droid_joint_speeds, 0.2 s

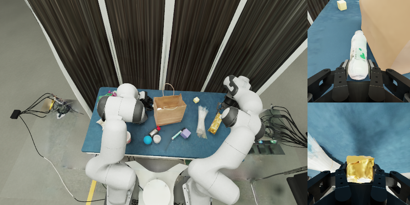R joints -34 57 15 -67 -4 78 -35, 518 -457 68, -61 38 -70, -51 -86 -3, 41. L joints -13 35 11 -115 -80 121 100, 575 66 48, 6 -79 -61, -100 -6 -2, 35. Camera -133 36 1229, 53 3 -85, 7 -100 1

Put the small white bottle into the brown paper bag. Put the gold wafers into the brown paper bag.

[0.00, 0.00, 0.00, 0.00, 0.00, 0.00, 0.00, 0.99, 0.00, 0.00, 0.00, 0.00, 0.00, 0.00, 0.01, 1.00]
